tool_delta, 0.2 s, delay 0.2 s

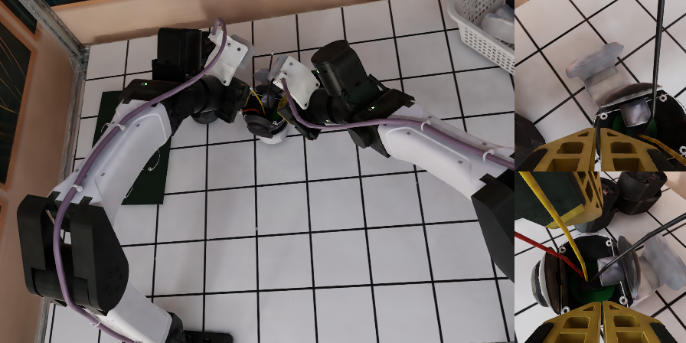R -104 756 440, -72 56 41, 49 -1 87, 0. L -181 740 471, 36 79 50, 81 1 -59, 0. Camera 877, -19 91 38, 98 20 0

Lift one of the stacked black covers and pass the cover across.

R514499490499503499500 L502500497500501500500
